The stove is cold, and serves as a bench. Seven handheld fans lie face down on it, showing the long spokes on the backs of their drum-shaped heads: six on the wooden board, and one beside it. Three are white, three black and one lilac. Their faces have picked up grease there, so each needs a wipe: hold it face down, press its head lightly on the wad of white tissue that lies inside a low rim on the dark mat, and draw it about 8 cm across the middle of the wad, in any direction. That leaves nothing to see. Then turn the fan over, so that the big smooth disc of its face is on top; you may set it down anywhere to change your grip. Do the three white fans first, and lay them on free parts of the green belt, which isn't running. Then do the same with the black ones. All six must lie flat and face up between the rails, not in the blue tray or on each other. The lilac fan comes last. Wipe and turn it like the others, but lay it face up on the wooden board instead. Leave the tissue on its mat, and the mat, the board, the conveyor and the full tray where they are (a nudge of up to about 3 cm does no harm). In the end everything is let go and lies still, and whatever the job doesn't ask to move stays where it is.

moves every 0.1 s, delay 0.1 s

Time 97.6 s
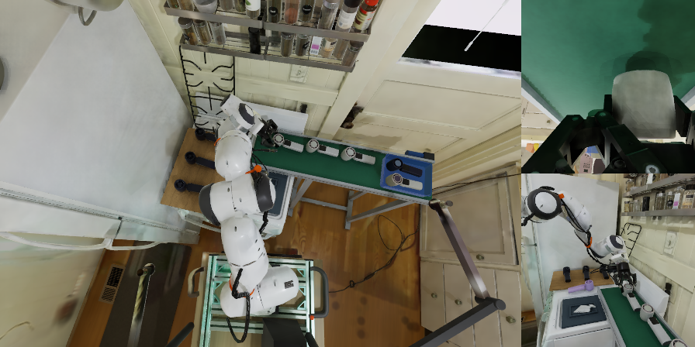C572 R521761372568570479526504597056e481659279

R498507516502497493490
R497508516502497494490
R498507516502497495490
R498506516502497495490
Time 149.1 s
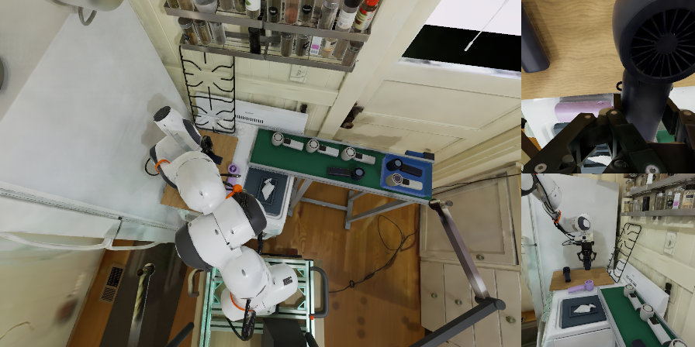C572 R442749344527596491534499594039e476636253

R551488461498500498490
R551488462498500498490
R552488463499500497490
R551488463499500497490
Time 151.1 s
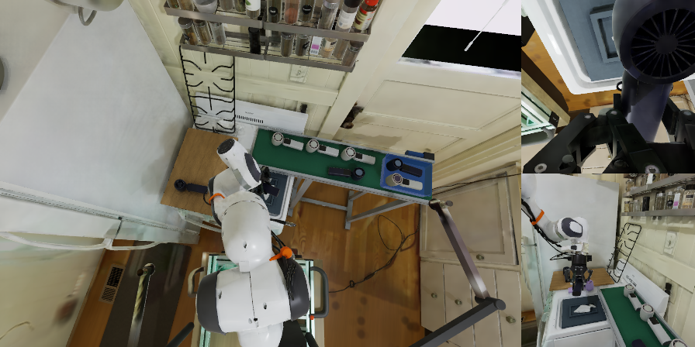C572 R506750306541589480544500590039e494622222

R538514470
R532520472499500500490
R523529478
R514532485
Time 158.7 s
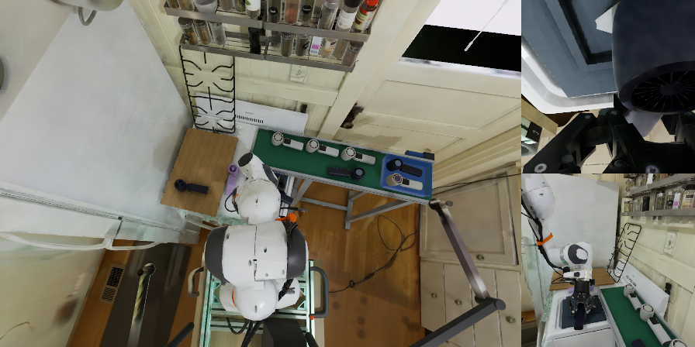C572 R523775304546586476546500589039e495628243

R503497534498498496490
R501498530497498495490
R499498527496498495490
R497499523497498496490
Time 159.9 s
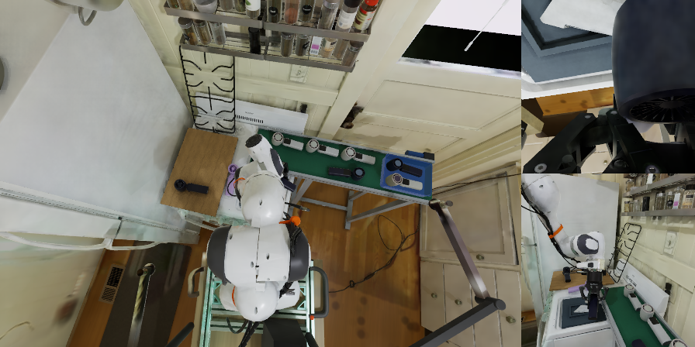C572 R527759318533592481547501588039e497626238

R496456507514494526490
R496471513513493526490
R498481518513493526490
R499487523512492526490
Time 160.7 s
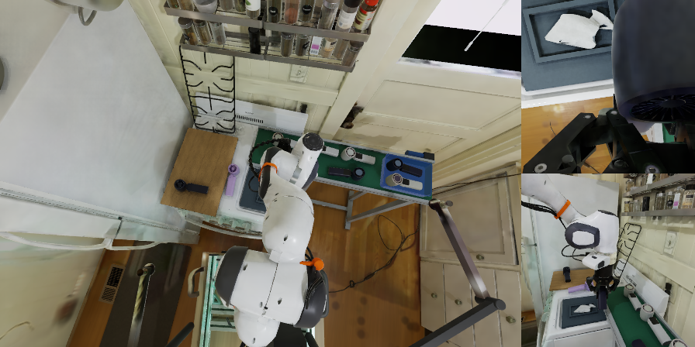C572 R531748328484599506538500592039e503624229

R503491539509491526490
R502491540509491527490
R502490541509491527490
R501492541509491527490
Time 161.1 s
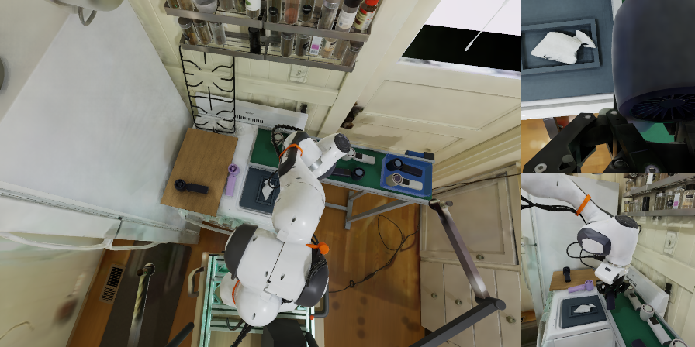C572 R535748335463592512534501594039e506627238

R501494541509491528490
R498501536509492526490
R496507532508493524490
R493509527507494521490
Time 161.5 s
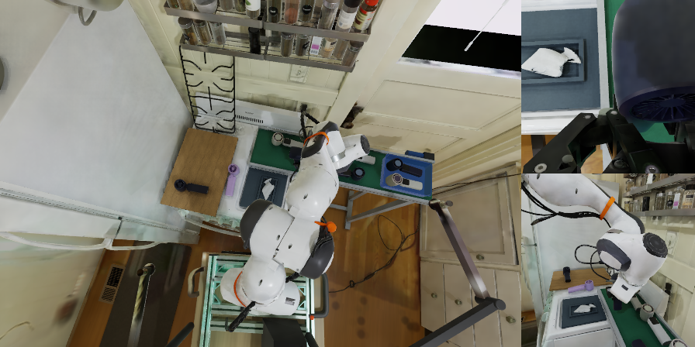C572 R538750342442580516529502596039e512634251

R489502523506495515490
R488494520505496510490
R486485517505496507490
R485482516505497505490
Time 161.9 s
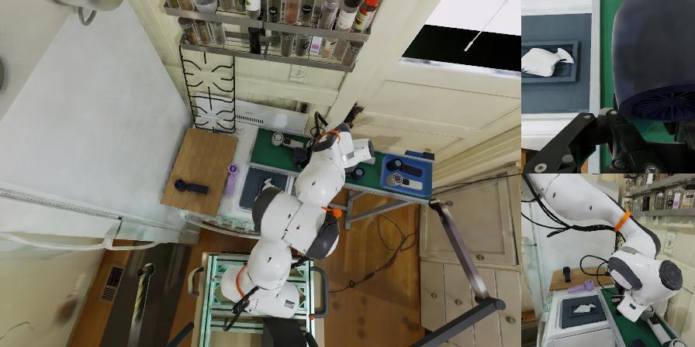C572 R540756345433572516526503596039e518640260

R484482514505497505490
R485482512504498505490
R488485509503498504490
R493494505502499503490
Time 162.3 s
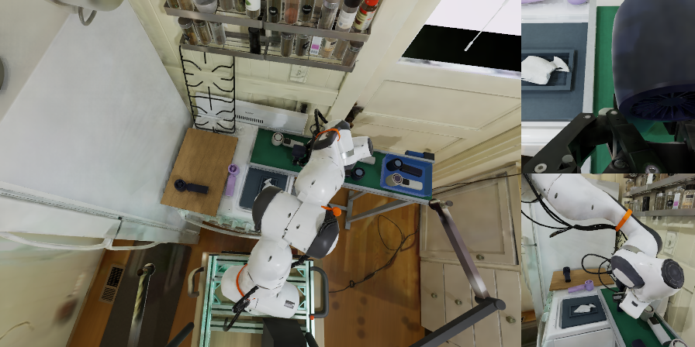C572 R537754348431570516524502597039e518641260

R497502501
R499508499
R500512498
R500513498
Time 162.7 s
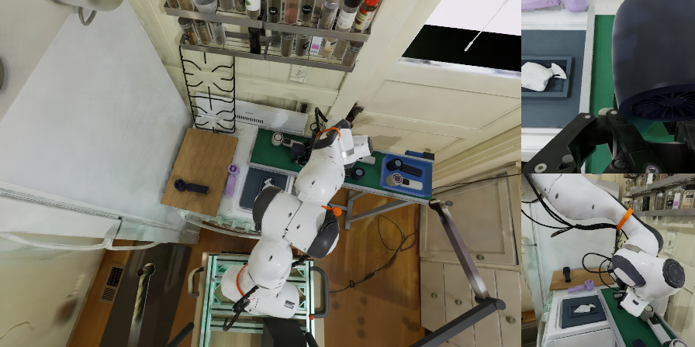C572 R536753349429569517523500597039e518641260

R500514499
R500513499
R501510500
R501507501
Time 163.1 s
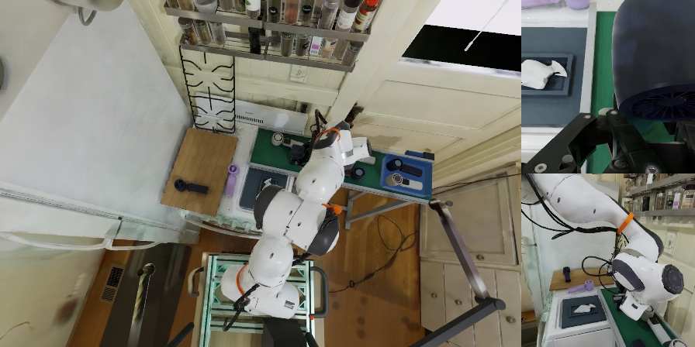C572 R535756348428568516523501597039e519642261

R502505501
R502504501
R502504501
R502504501
R502504501
R502504501
R502504501
R502504501
R502504501500501498526
R502503501500501498526
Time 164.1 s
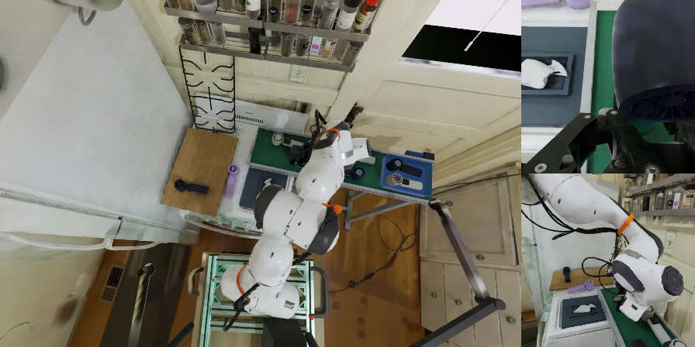C572 R535756348428568516523501597039e519643262

R502503501500501498536
R499500499500500500528
R503477496499499499530
R510454494499499498520
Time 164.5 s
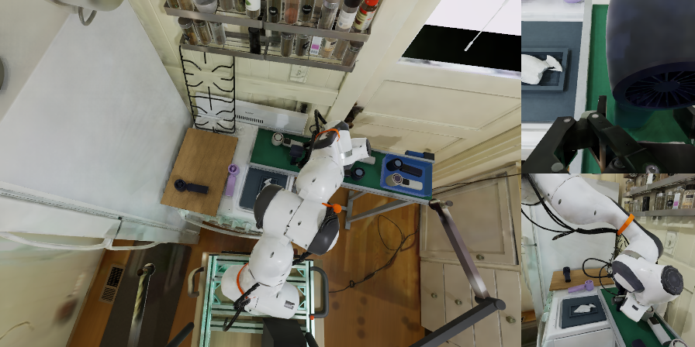C572 R537757349430569518524500597070e519642261

R509436493497499492511
R505424490495499487500
R498429488493499481500
R492441488491500477500
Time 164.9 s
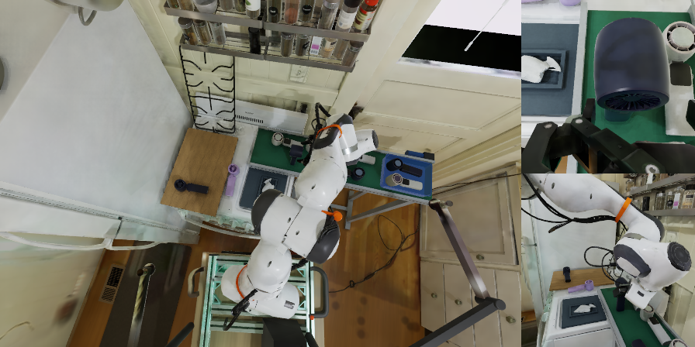C572 R541744351436575517524498597086e516638256

R490462488491500475500
R490478487491501474500
R493491485491501474500
R496496484491501474500
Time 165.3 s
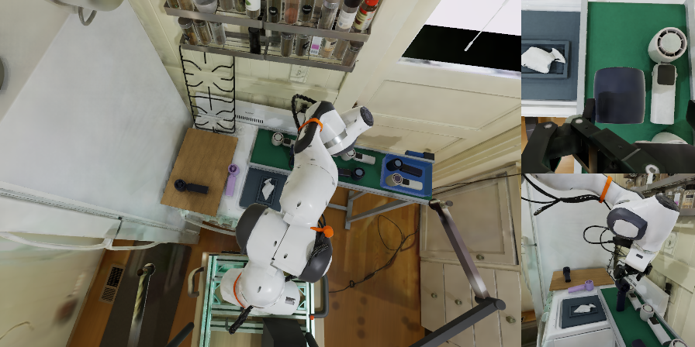C572 R539731352460591511523499597086e508630247

R498498484492501474500
R499497484492501474500
R499497485492501474500
R499496485493501474500
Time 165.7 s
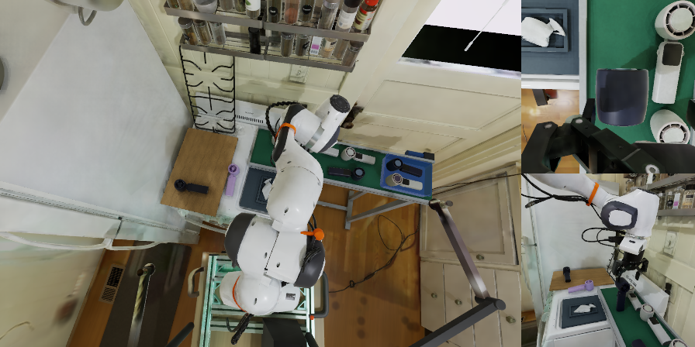C572 R539731351482598504523500597086e504628244

R499496487493501474500
R499496487493501474500
R500496488493501473500
R501496488494501473500
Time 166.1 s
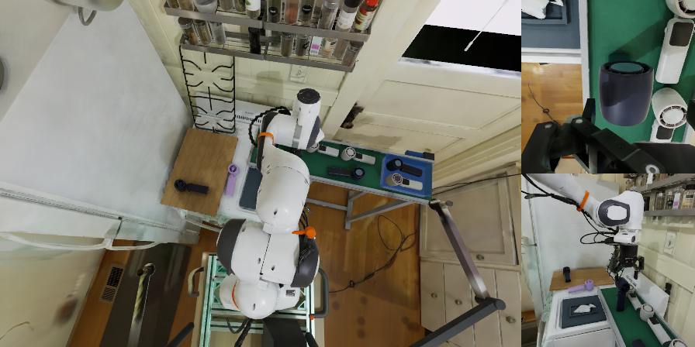C572 R539731350509600497523501597086e500627243

R502497489494501473500
R503497489494501473500
R504501488493501474500
R505506489493502475500
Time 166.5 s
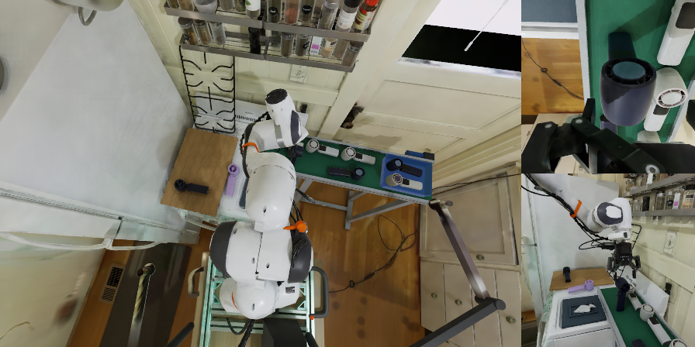C572 R538731350537592492522499598086e497628244

R506510490494502481500
R507510492495502487500
R509508492496502491500
R510504492497502493500
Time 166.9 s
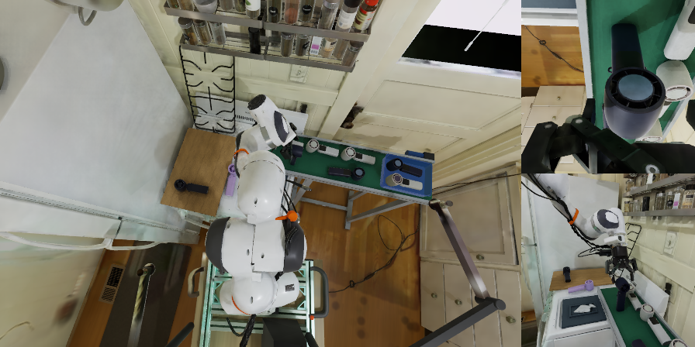C572 R537736349548587489522500597086e495629247

R509502493498501493500
R508502494498501494500
R507503494498501494500
R506501494498501495500
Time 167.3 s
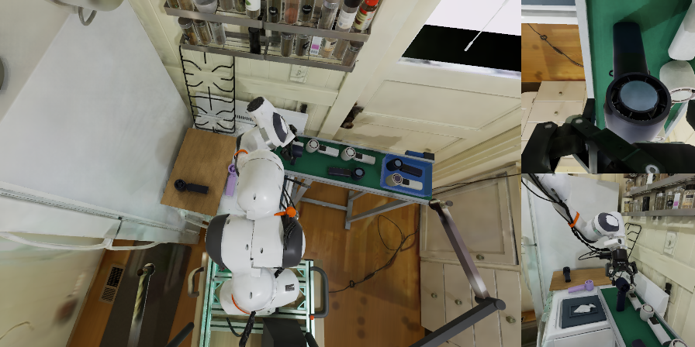C572 R538738349551585488523500597086e494630249

R505499495499500495500
R505496495499500496500
R505495495499500496500
R505495495499500496500
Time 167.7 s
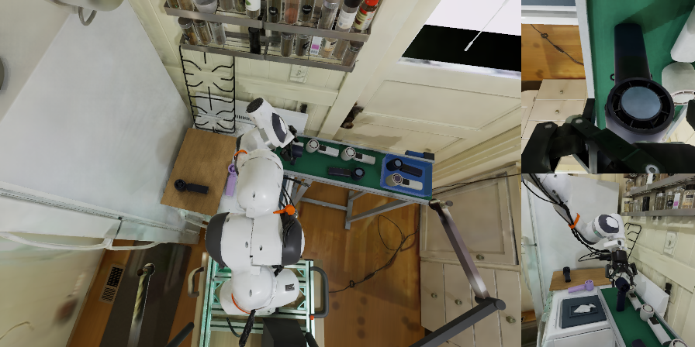C572 R538739349551585487523501597086e494630249

R505495495499500496500
R504495495499500497500
R504496494
R503496495
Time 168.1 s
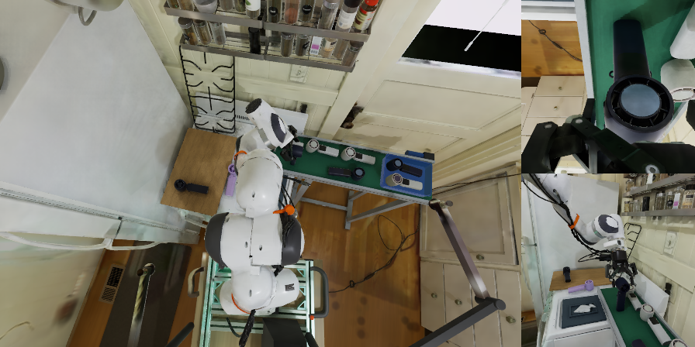C572 R539739349554584487523500597086e494630249

R502497496
R501497497
R500498498
R499498498
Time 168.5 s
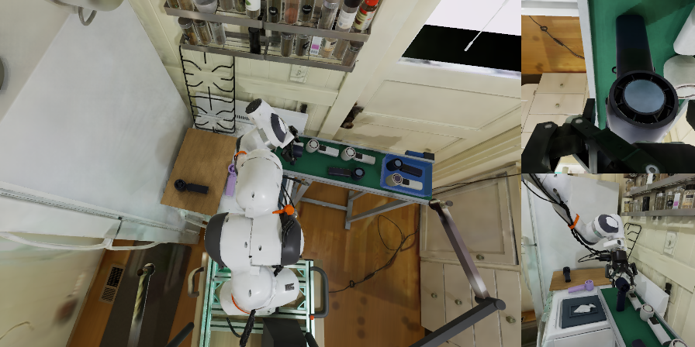C572 R540739348554583486523501597086e494630249

R499498499
hold
hold
hold
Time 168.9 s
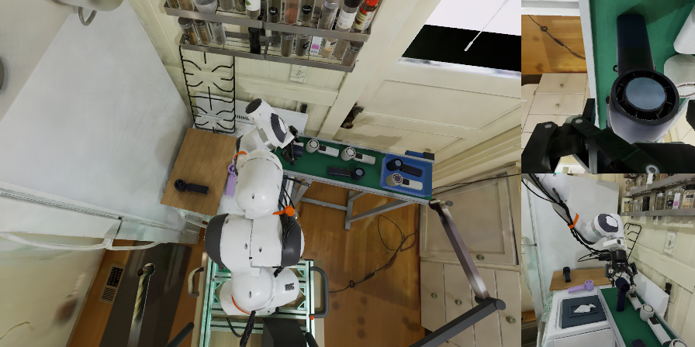C572 R540738348554583487523500597086e494630249

hold
hold
R500501500500500500460
R500501500500500500460
R500501500500500500460
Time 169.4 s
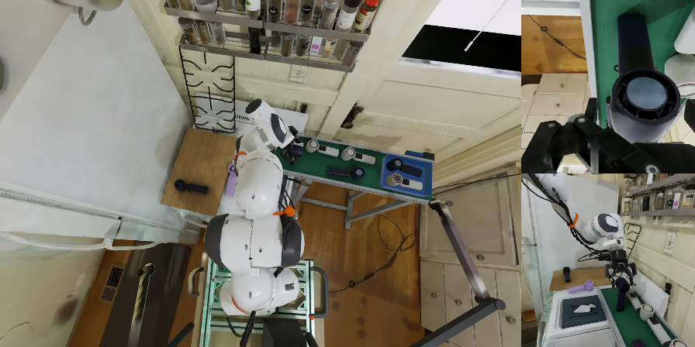C572 R540738347554583486523501597078e494630249

R500500501500500500460
R500500501500500500460
R500500501500500500460
R500500501500500500460
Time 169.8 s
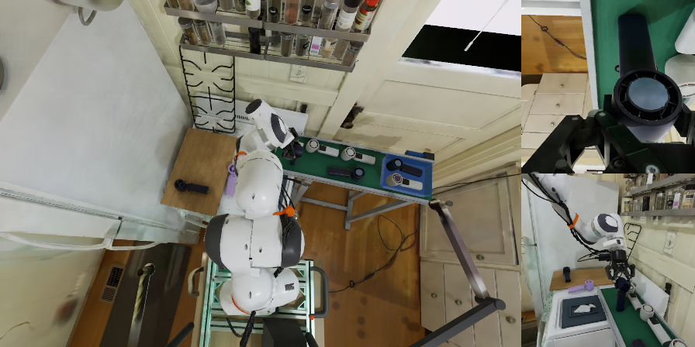C572 R540738347554583486523501597056e494630249

R500500501500500500460
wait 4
R502488500502500508490
R504477500504500515490
R511476498506500523490
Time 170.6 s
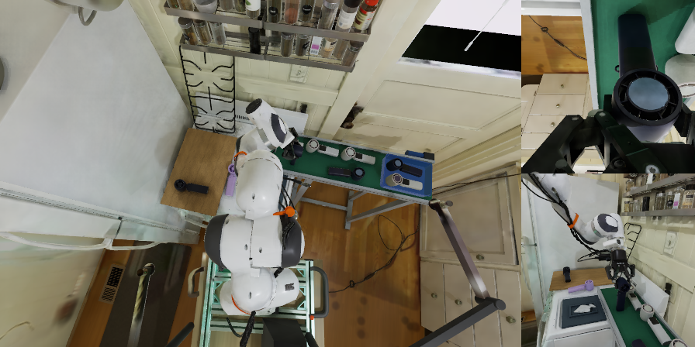C572 R540738347553584486524501597056e494630248

R519477498507500527490
R525487497508499528490
R526497497509499528490
R524506498509499528490
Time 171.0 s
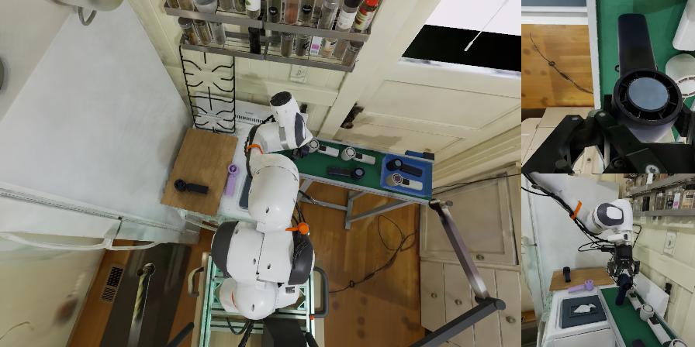C572 R546732345527596491525502597056e500627242

R523511498509499528490
R523514498509499527490
R524516500509499526490
R526519502509499526490
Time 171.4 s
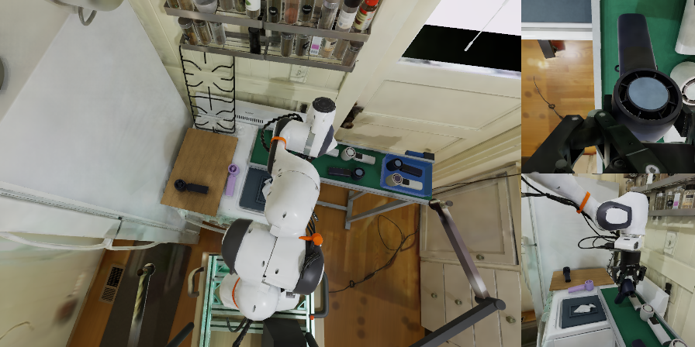C572 R551734342502600497524502597056e504627241

R527521504508499526490
R528522505507500526490
R528523507507500526490
R526527508508500526490
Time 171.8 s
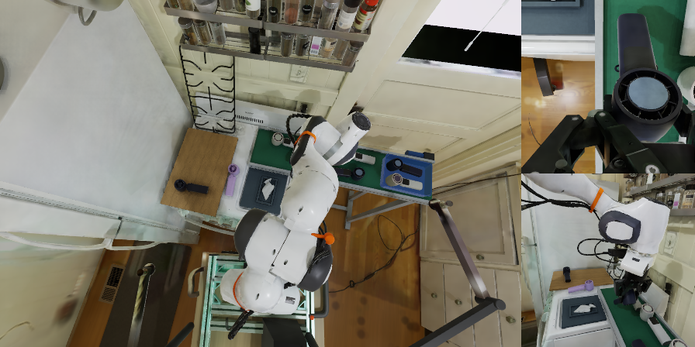C572 R558740339476597504524502597056e510630245

R524531509508499527490
R521535510508499527490
R519536511508500526490
R515528513506500519490
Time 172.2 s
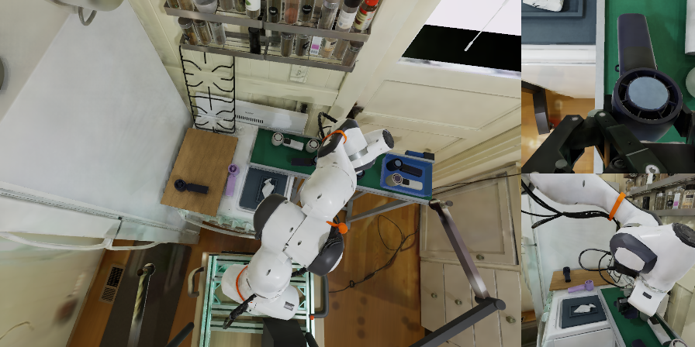C572 R563749338451587510524502597056e519637254

R512525514506500518490
R508521515506500518490
R506518514506500517490
R508513512505501513490
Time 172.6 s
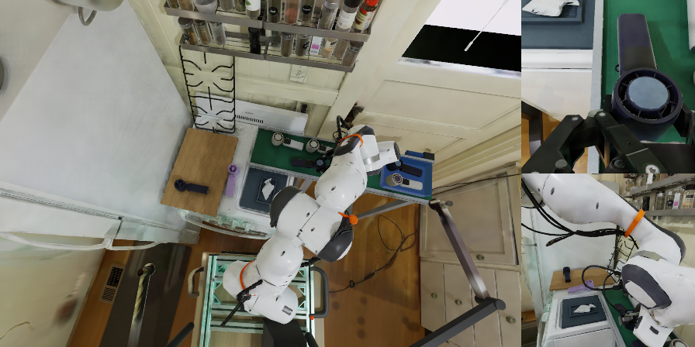C572 R565757338436576513523502597056e529646260

R508512511504501510490
R507510511504501509490
R505508510504501508490
R505507510504501507490
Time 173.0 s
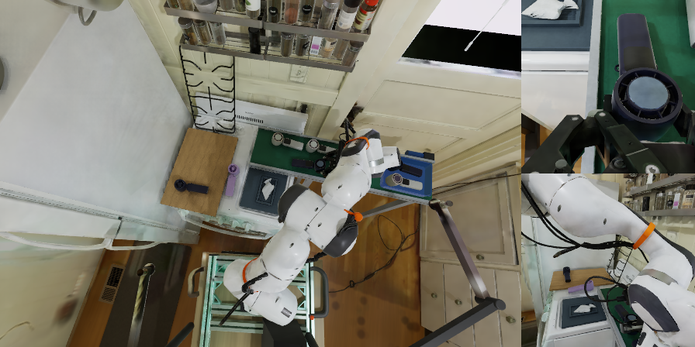C572 R565761339430570515523502597056e534652262

R505508509503501505490
R505508508503501504490
R505509508503502503490
R505507508503502503490
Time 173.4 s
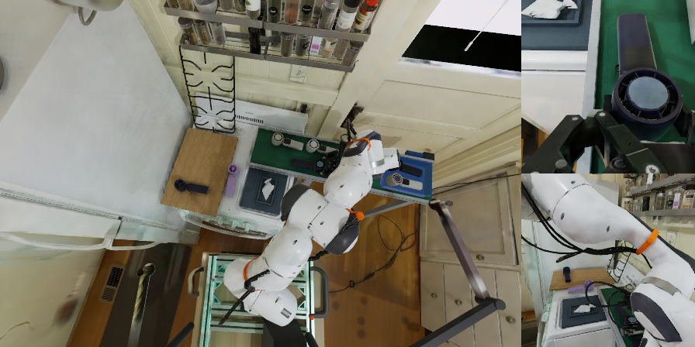C572 R565764339428568515522502598056e536654263

R504507508503502503490
R504506508502502502490
R504505508502502502490
R504505508502502502490
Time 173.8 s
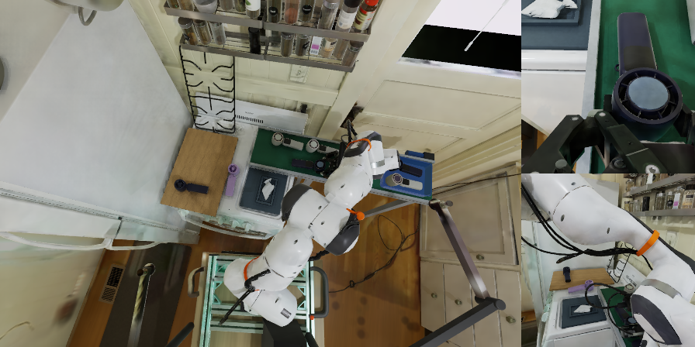C572 R566764339428567515522502598056e536655264

R504505508502502502490
R505504507
R504504506
R504504506
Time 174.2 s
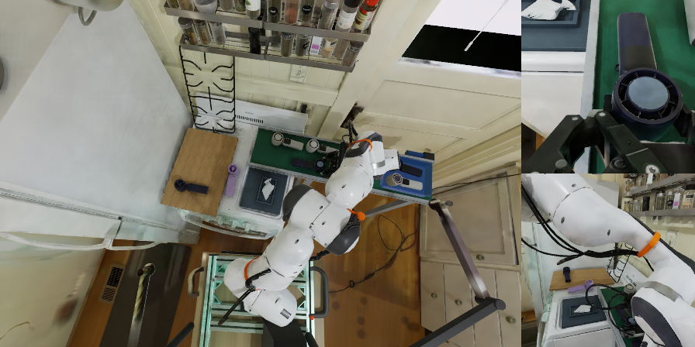C572 R566764339426566516523502597056e537656264

R504504506
R503504505
R503504504
R503504503
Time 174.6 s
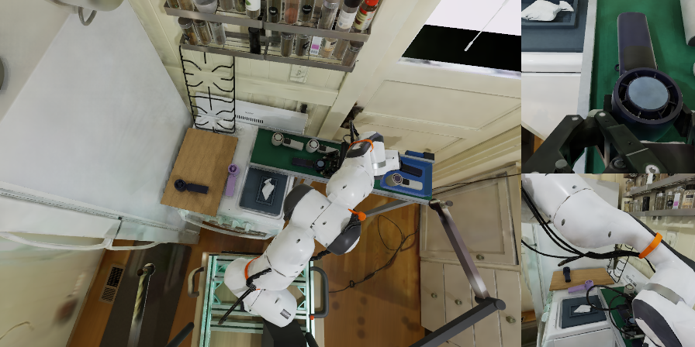C572 R566764340426565517523501597056e538656264

R502504503
R502504503500500499516
R502503503500500499516
R503479503499500493516
